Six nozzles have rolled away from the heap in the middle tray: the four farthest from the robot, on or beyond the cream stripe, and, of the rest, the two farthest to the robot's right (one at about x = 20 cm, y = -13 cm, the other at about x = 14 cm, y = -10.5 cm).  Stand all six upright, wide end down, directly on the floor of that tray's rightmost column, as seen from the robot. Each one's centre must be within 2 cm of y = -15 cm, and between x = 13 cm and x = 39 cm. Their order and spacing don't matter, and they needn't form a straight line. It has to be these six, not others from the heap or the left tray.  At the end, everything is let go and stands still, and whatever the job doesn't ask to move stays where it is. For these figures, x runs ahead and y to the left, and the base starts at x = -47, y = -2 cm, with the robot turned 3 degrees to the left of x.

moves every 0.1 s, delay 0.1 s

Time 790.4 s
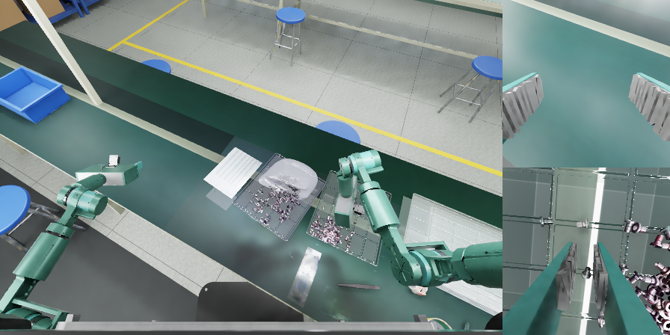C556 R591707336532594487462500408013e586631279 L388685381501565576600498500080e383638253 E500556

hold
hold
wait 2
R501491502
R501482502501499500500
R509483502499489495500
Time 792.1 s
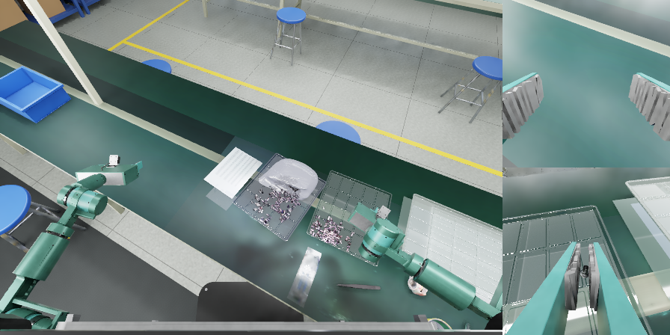C556 R616697340549558565580501439009e633634254 L388685381502565576600498500080e383638253 E500556

R506517498502493497500
R501510500
R500502500
hold
hold
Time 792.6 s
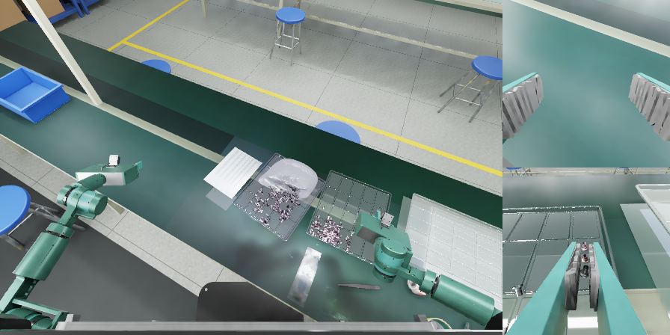C556 R619702339543553573586500449009e640632251 L388685381502565576600498500080e383638253 E500556

R500504500
R501508500
R500507500
R500504500
R500502500500500500518
R500501500500500500518
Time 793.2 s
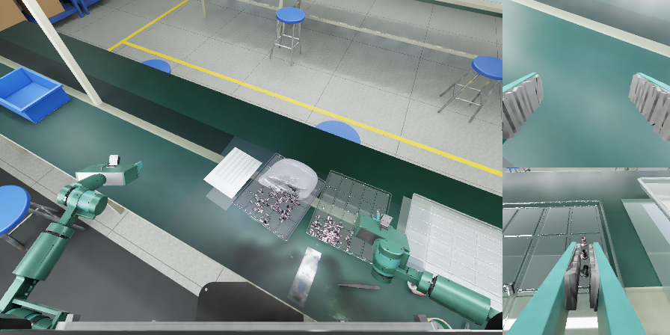C556 R619704339543553573586500449012e640632251 L388685381502565576600498500080e383638253 E500556

R499500500500500500511
hold
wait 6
R500492500
R501484500
R500483502493500504500
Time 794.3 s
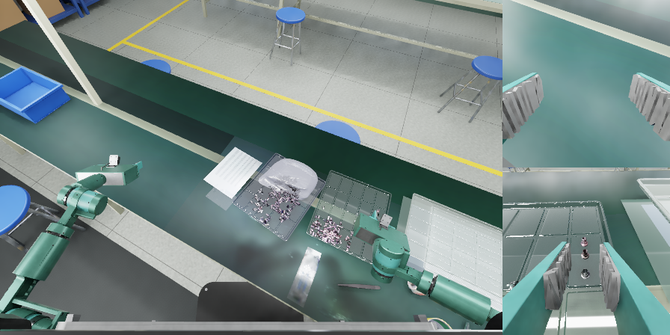C556 R619702339543553573586500449026e641631252 L388685381502565576600498500080e383638253 E500556

R499484503487500508500
R496493506478499514500
R493503508470498518500
R483506510466483516489
R476506514466468514489
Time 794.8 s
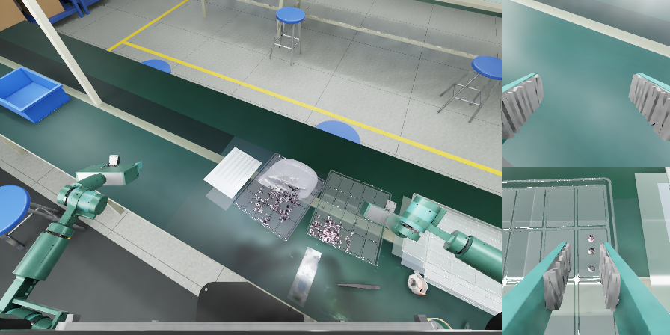C556 R615700340524585547590499456024e654622267 L388685381502565576600498500080e383638253 E500556

R472504514475457507495
R467501513484450502500
R465499509493448500500
R464497507499447501500
R466496504500448501500
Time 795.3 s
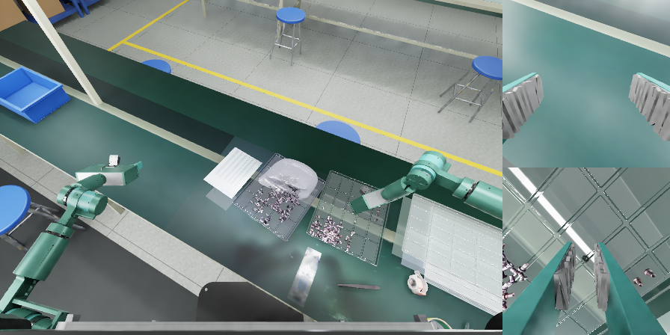C556 R599701345491598519590500544017e659608292 L388685381501565576600498500080e383638253 E500556

R468496501500448500500
R469496499500448500500
R470497498500448501500
R472497498500448501500
R474498497500448500500
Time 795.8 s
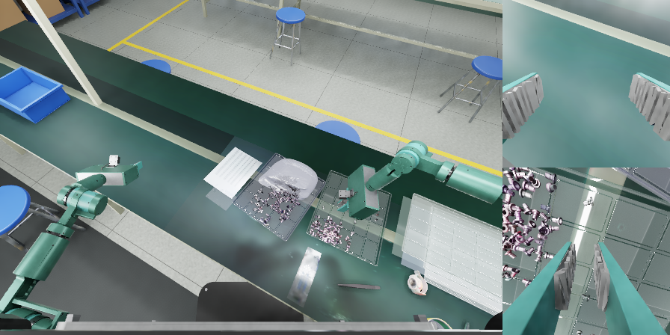C556 R583700345479598503509499600017e651604303 L388685381501565576600498500080e383638253 E500556

R477498497500447500500
R478498498499448500500
R482499499499448500500
R486500499500447500500
R493502500500449500500
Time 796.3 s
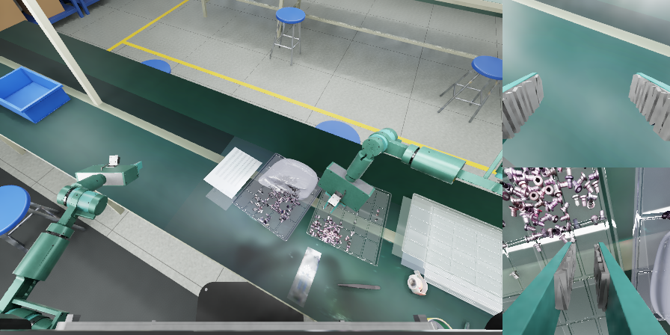C556 R572699343487598483419499559017e634603314 L387685381501565576600498500080e383638253 E500556

R498503500500450500500e472491515
R499505500500467500500e481493510
R501508500500482500500
R500509500500492500500
R500509500
